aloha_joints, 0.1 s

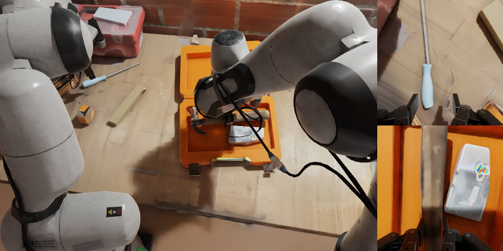R joints 30 20 3 -128 -1 147 110, 452 20 51, -1 -1 -100, -97 -23 2, 30. L joints 12 29 12 -107 -7 135 84, 587 533 85, 0 0 -100, -83 -55 0, 55. Camera -107 -6 915, 51 14 -85, 15 -99 -8
[0.218, 0.506, 0.202, -1.865, -0.116, 2.363, 1.460, 0.61, 0.530, 0.343, 0.053, -2.237, -0.015, 2.571, 1.928, 0.33]

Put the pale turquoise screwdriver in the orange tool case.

[0.244, 0.585, 0.188, -1.773, -0.125, 2.350, 1.493, 0.61, 0.522, 0.386, 0.057, -2.227, -0.007, 2.615, 1.909, 0.00]
